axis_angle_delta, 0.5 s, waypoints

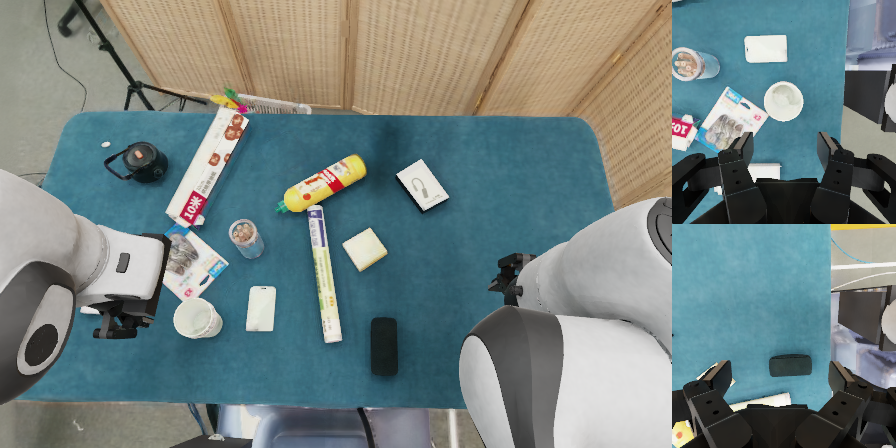R 328 -255 308, -1 1 -100, -100 2 1, 85. L 325 251 289, -1 0 -100, -100 -2 1, 56. Camera 232 -36 865, 37 3 -93, 8 -100 0

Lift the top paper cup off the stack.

left position: -0.4 -0.1 -12.8; rotation: 0.03 -0.15 0.99 3.4; gripper: 2.0
